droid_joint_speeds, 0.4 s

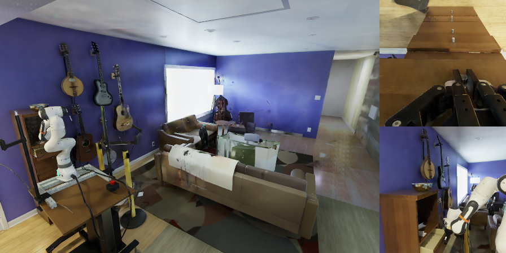R joints -9 -14 0 -162 -3 164 -8, 429 -66 154, 26 -5 -96, -4 100 -6, 12. Camera -2014 610 1016, 56 -78 -28, -81 -58 0

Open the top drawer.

[-0.03, -0.19, -0.01, -0.12, -0.03, -0.12, 0.00, 1.00]
